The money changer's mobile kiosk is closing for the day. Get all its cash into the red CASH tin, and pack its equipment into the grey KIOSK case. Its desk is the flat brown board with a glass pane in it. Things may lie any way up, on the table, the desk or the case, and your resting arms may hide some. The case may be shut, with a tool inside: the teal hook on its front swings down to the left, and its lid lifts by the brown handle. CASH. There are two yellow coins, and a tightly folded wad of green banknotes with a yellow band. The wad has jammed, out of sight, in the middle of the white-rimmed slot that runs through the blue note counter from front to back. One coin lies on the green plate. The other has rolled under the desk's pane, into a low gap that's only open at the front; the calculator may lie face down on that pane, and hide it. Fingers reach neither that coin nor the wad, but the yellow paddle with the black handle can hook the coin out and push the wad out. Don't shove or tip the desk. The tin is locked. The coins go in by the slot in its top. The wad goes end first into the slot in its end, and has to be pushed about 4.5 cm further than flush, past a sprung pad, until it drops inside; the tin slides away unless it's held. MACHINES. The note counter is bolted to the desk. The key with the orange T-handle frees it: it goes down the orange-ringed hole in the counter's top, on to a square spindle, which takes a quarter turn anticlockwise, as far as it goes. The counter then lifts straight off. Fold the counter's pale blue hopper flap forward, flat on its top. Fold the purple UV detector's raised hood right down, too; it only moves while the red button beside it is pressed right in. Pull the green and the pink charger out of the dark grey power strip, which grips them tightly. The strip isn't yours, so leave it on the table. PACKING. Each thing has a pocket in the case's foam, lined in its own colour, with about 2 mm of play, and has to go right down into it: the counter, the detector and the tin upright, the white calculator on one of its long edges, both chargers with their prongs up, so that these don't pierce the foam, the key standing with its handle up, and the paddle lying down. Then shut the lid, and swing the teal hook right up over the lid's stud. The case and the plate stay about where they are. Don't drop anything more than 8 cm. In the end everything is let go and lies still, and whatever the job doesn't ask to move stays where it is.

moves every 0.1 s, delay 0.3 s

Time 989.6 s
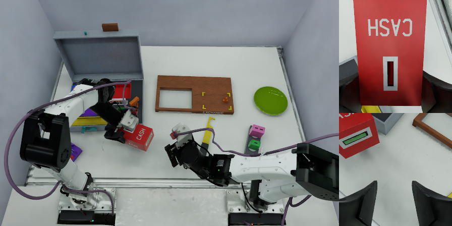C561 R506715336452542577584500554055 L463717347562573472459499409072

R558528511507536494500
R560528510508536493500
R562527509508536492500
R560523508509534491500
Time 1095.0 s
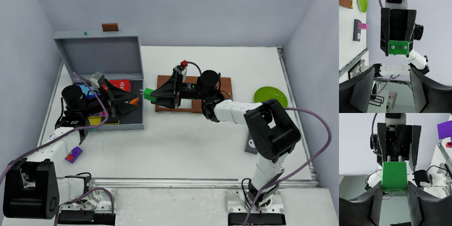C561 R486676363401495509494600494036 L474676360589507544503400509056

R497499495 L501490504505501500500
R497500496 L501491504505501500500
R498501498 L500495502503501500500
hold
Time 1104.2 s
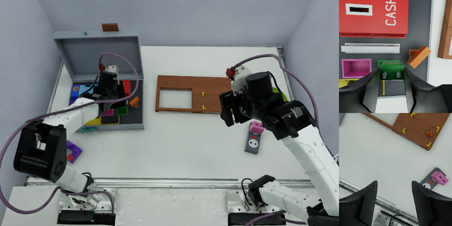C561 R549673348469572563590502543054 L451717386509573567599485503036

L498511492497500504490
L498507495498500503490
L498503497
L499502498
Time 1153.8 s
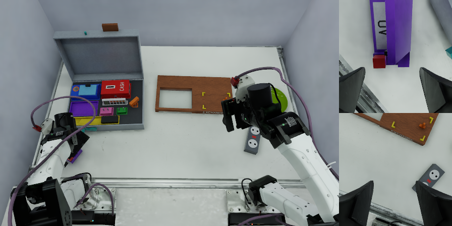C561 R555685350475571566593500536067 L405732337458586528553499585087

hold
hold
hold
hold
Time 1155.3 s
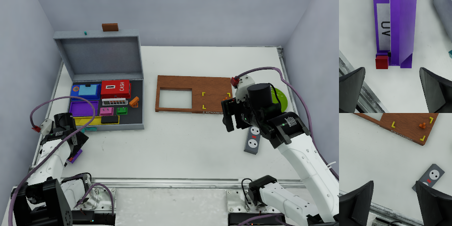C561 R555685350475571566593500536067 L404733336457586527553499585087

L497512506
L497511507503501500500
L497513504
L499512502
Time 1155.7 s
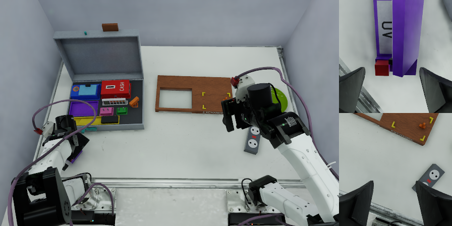C561 R555685350475571566593500536067 L403738336457587525552501585087

L499511503
L499511504
L500511503
L501509502
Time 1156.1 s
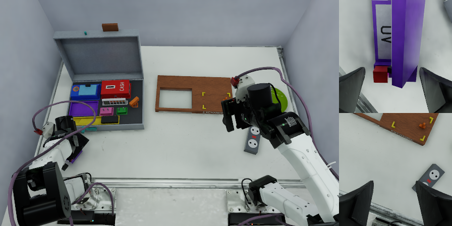C561 R555685350475571566593500536067 L402740337456586525552501586087

L502507503
L502506502
L502506501
L503506500
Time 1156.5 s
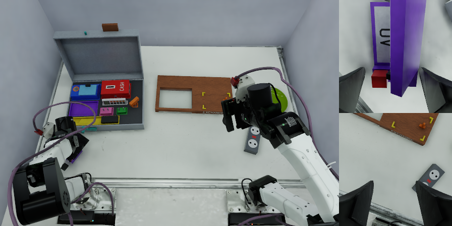C561 R555685350475571566593500536067 L402741337456586526552501586087

L503505500
L503505500501501498464
L502503501501501498464
L501502500501501499473
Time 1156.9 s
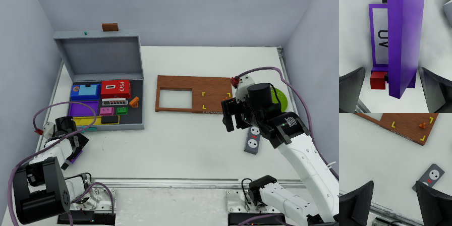C561 R555685350475571566593500536067 L402742337456586526552501585087

L501501499500500499488
L501501499500500499488
L501501499500500499488
L501501499
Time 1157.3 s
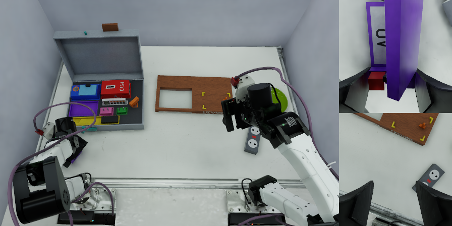C561 R555685350475571566593500536067 L402742338457586527553499585064

L501501499
L501501499
L501501499
L501501499
L501501499
L501501499
L501501499
L501501499
L501501499
L501501499
L501501499
L501501499
L501498499
L501496499
L501486499
L501477499
L501459499
L498441504
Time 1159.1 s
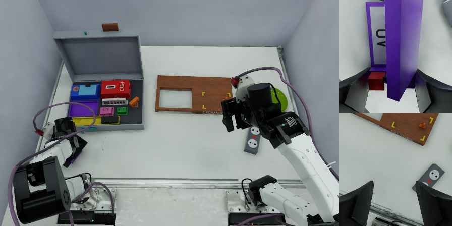C561 R555685350475571566593500536067 L402742338458586527553499585064

L497427507502500503490
L499424503500501502490
L507442497498507502490
L514459493496512501490
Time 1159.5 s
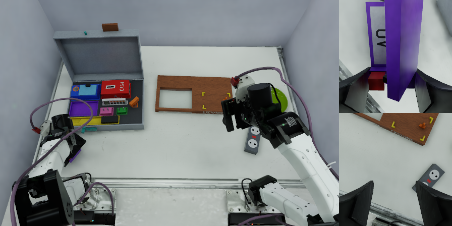C561 R555685350475571566593500536067 L403730339459586529553497584064

L522478493496520501490
L525485497497524501490
L525486503500527502490
L525487507502528502490
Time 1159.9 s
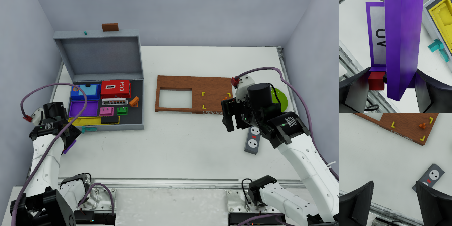C561 R555685350475571566593500536067 L406718338462587531560498580064

L526488507502528502490
L526491506502528502490
L526493505501528502490
L526494505501528502490
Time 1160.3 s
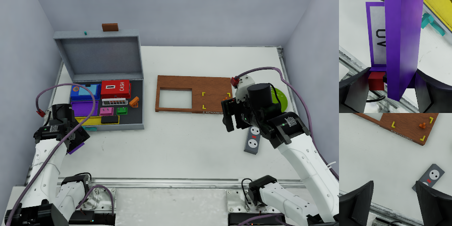C561 R555685350475571566593500536067 L414716338471587539579499561064

L526493506502528501490
L527492506502528501490
L528492507503528501490
L528491509504529501490
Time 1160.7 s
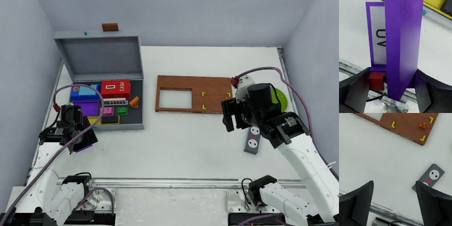C561 R555685350475571566593500536067 L422716338483588544593500537064

L529491510504529500490
L528491511505528500490
L530491512506529499490
L531490513506529499490
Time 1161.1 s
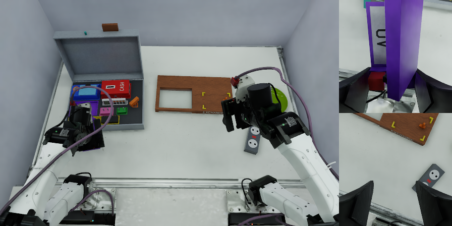C561 R555685350475571566593500536067 L430717337495589546600500510064

L532490513506529498490
L533491513505529498490
L533489514506529498490
L535487515507530497490
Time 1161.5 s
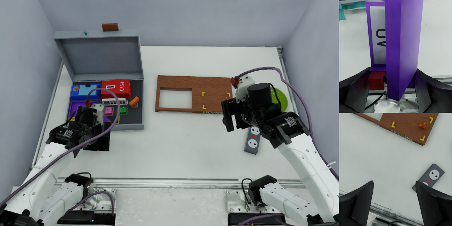C561 R555685350475571566593500536067 L437717338508589545599500483064

L536485516508530496490
L537483517508530496490
L538481518508531495490
L539479519509531494490
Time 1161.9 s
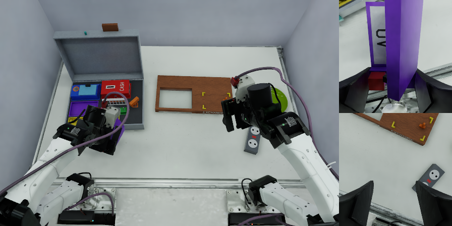C561 R555685350475571566593500536067 L444719337519590538590499457064

L540478519509531494490
L541479517508531494490
L542479516508531494490
L542480516508531493490
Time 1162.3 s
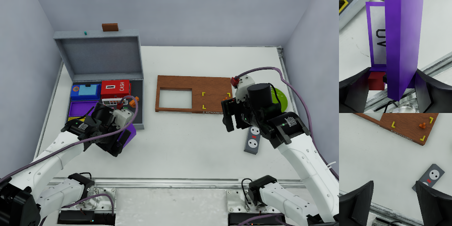C561 R555685350475571566593500536067 L451720338529591531575498434064

L542480515507531493490
L542480514507532492490
L542483513506531492490
L540487511506530492490
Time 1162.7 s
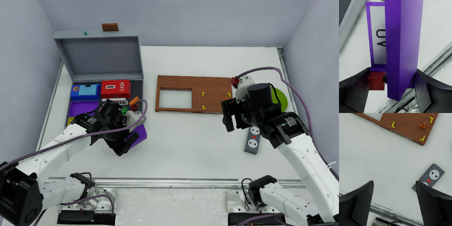C561 R555685350475571566593500536067 L459720339537590521555497416064

L534502509506523493490
L528515508506517493490
L523517508506511493490
L518524506504508493490
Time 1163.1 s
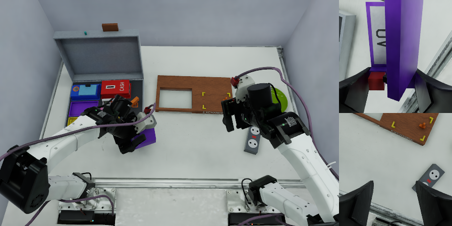C561 R555685350475571566593500536067 L466721340542590511532496405064

L517522507504506493490
L518520508505505492490
L518516509505504493490
L518506510505503493490
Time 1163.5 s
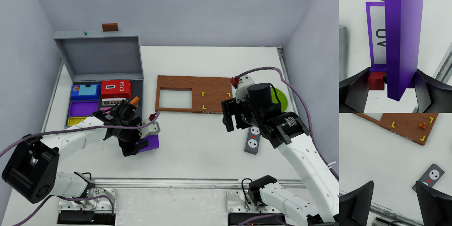C561 R555685350475571566593500536067 L468731340543590508525497403064

L518502511505503493490
L517500509505503493490
L515502506504503494490
L514503504503503494490
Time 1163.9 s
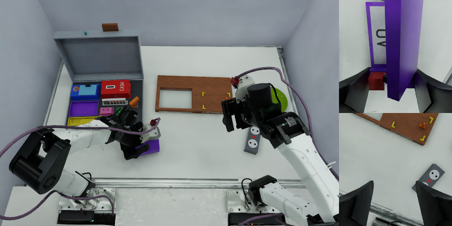C561 R555685350475571566593500536067 L468738341544589509525498403064

L514502505502503494490
L515499505502503494490
L513500504502503495490
L511502502501503496490
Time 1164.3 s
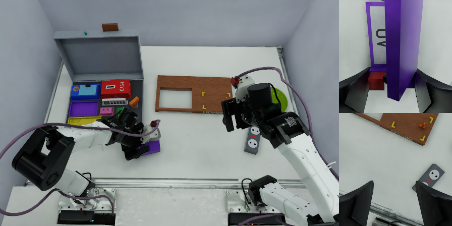C561 R555685350475571566593500536067 L469741341545589510524499403064

L510501501501502496490
L509500501501502497490
L508499501500502497490
L508499501500502498490
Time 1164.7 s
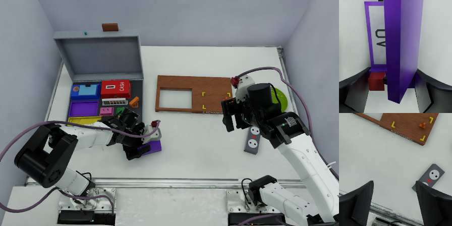C561 R555685350475571566593500536067 L470742342547588511524499403064

L508499501501502498490
L508499500500502498490
L508499501501502498490
L508499501500502498490
L508499501500502498490
L508499501500502498490
L508499501501502498490
L508499501
L508499501500502498490
L508499501
L508499501
L507499501
L507499501
L507499501
R486505498501494502460 L503499501
R473511496503488505460 L499499500
R461516494504482507460 L499499500500502498525
R453517494506478508471 L500500499500502498525
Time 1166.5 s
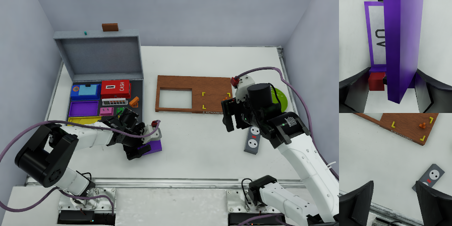C561 R555685350475571566593500536056 L470742342547587511524499403064

R460506498508482508476 L501499499500501499522
R458503500509482510491 L500497497
R456503500509481510500 L499495496
R462503500508483509500 L499495496
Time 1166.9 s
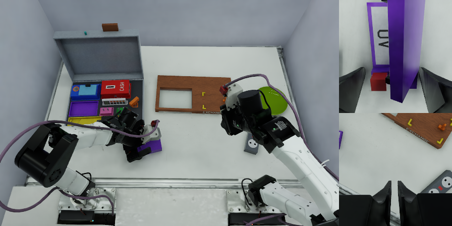C561 R545694347462570560586503551000 L470742343549586512523500403088

R458505498508482509500 L498488496
R455505498509481510500 L496482495
R460504498508483509500 L496481496
R458506497508481509500 L496473499500501497500
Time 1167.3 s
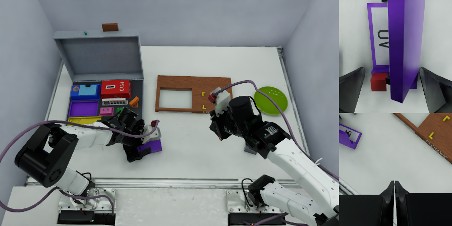C561 R536696346448564557577506564000 L470742343549587511523500403088

R455504498508480511500 L495468500501501495500
R460503497508482510500 L497469501501501495500
R457503495508480510500 L500471503502501490500
R455502495509479511500 L503475504502502486500
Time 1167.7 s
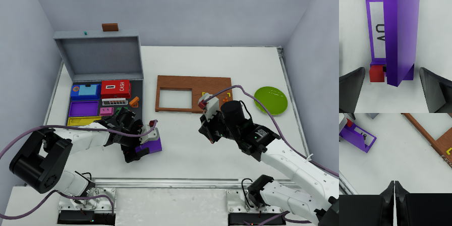C561 R525702345436559550565507576000 L468738342549586512523500403088

R460499496509482510500 L502481503501501487500
R457503494508480511500 L504481503503502483500
R455503493509479512500 L506483502504503481500
R460499494509481511500 L506484503504503482500
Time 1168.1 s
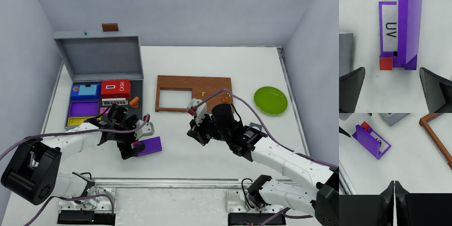C561 R514706344426554539551507586000 L466732344557581516525501403088

R461501492508481511500 L508483505505503483460
R463496493509482511500 L510482505506504485460
R463497493508483511500 L509484504505503486460
R470498492507485509500 L507485503505503488460
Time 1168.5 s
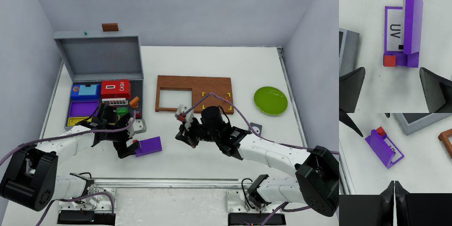C561 R505711343417548529537506593000 L466730345567572517526499403078

R474494493506487509500 L507487503504503491460
R477491494506488509500 L506488501503503494470
R478492494506489508500 L506489501502503496493
R480493494505490507500 L505490500502502497500
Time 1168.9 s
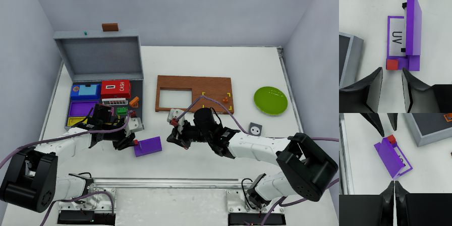C561 R497714342412543520525505597000 L467729346574565519525499403008

R480492495505491506500 L504491500501502497500
R481491496505492506500 L504492501501501497500
R481490496505492506500 L503494500
R482489497504492506500 L501496501
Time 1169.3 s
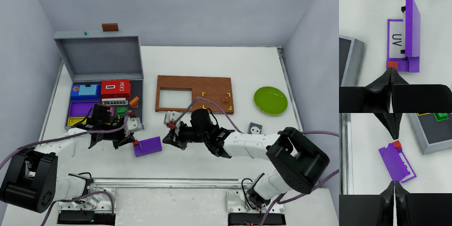C561 R493715341409540515518503598000 L467728346575563519524500403000

R484488498504493506500 L501497501
R487487499504495505500 L500498502
R489488498503496505500 L500499502
R490488498503496504500 L500499502
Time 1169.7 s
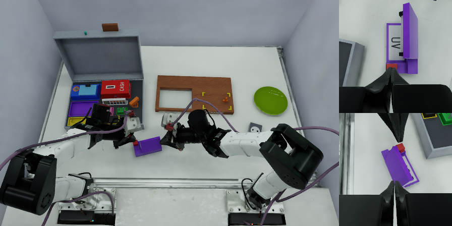C561 R491716340408538512514502599000 L468726346577561518523500403000

R491488498503496504500
R491489498502496504500
R492490498502497504500
R495494499501498502500
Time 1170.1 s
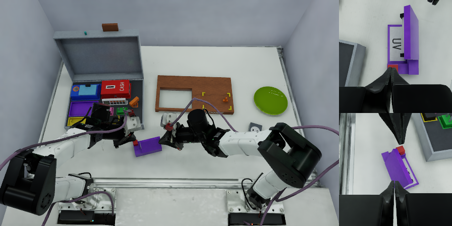C561 R490716340408537511513501599000 L468726346577561519523501403000

R498498499 L499501499
hold
hold
R501502500
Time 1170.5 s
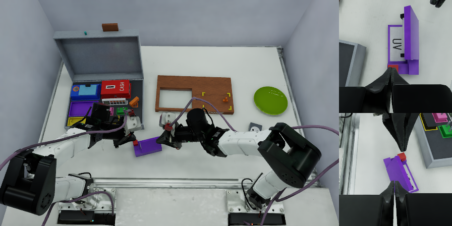C561 R488713340406534509510500600000 L468726346577561519523501403000

R501502500
R501502500
R501502500
R501502500
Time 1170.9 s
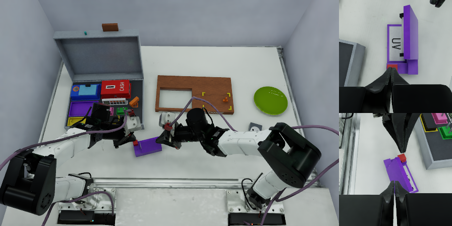C561 R488713340406534509509500600000 L468726346577561518523500403000

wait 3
R501506500 L499505500
R500510499 L499510501
R500515500 L499515501
R500517500 L500519500
R501515500 L500521499
R502515499 L500522499
R502509499 L500520500
R501504499503500502500 L500518501503500499500
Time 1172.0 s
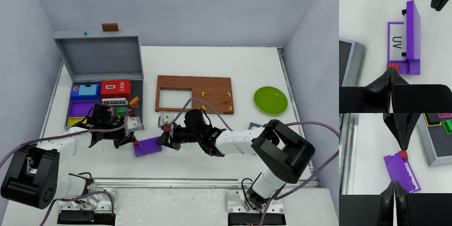C561 R487718340407536508509501600000 L468730346576562517524498403000

R501500499503500502500 L500513500503500499500
R502499499 L499510498
R502503503 L499507497
R502505507 L498508495
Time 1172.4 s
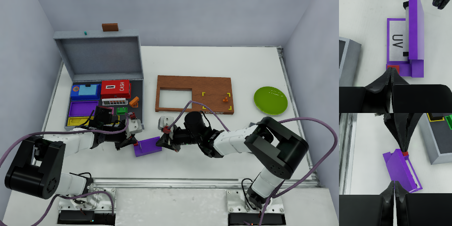C561 R487720340407535508509501600000 L468734347577561518523499403000

R500507513 L497509494
R498507518 L497509493
R495503523 L497509493
R494500525502501503500 L497508494
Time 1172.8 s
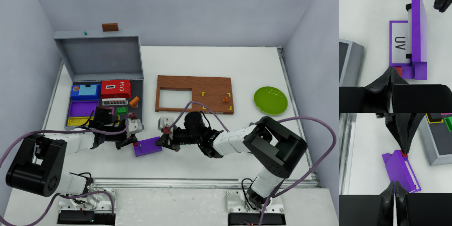C561 R487722340407536508509500600000 L469734348578560519523501403000

R494501523502501503500 L497507494497500502500
R495504525503502502500 L497507493497500502500
R497507525503503502500 L497507493497500502500
R499508524503503501500 L497507493497500502500
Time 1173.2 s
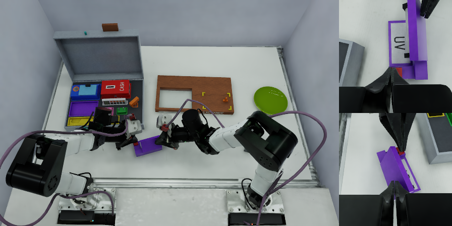C561 R486725344407536506507502600000 L469734348578559520523503403000

R501507520503503501500 L497507493497500503500
R502507516502503501500 L497507493496500503500
R502507515502503501500 L497507493496500503500
R503508514502503500500 L497507493496500503500
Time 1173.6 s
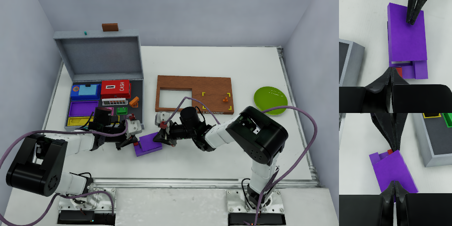C561 R484728348407535506507501600000 L469734348578559521523503403000

R503508513501503500500 L497507493497500503500
R503509512501503500500 L497507493497500503500
R504507511501503500500 L497507493497500503500
R504507509500503499500 L497507493496500503500
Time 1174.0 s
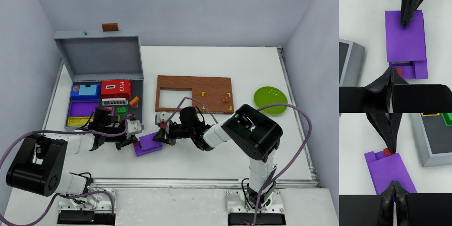C561 R484730349406534506507500600000 L469734348578559521523503403000

R506507508499503498500 L497507493496500503500
R506507507499503498500 L497507493496500503500
R506507507499503498500 L497507493497500503500
R506507507499503498500 L497507493497500503500
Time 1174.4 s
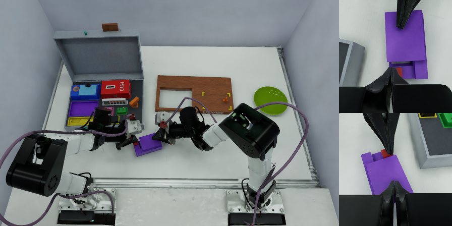C561 R483730350406533507507499600000 L469734348578559521523503403000

R506507506499503497500 L497507493497500503500
R505506505499503497500 L496507493496500503500
R504506502498502497500 L496507493496500503500
R504506500498501498500 L497507493496500503500
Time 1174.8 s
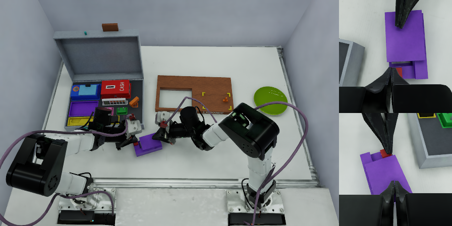C561 R483730351406532507507498600000 L469734348578559521523503403000

R503506500498501498500 L497506493497500503500
R503506499498501498500 L497506494497500503500
R503506499498501498500 L497506494497500503500
R503506499498501498500 L497506494497500503500
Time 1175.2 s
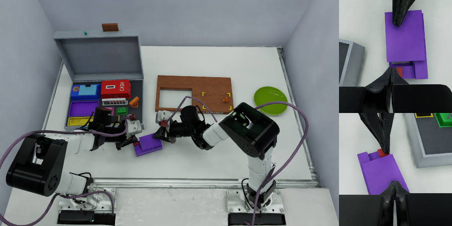C561 R484730352406532508508498600000 L469734348578559521523503403000

R503506499 L497506493497500503500
R503506499 L497506493497500503500
R503505499 L497507493497500503500
R503505499 L497507493496500503500
R503505499 L496507493496500503500
R502504499 L497507493496500503500
R502504499 L497507493496500503500
R502504499 L497506494497500503500
R502504499 L497506494497500503500
R502504499 L497506494497500503500
R502504499 L497506493497500502500
R502503499 L497506494497500503500
R502503499 L497507493496500503500
R502503499 L497507493496500503500
R502503499 L497507493496500503500
R502503499 L497506493496500503500
R502503499 L497496493496500503500
R502503499 L497486493497500503500
R502492499 L497476494497500502500
R502481499 L498468497
R502477499 L499475499
R500474498 L501481502
R496472498501497503500 L502484506
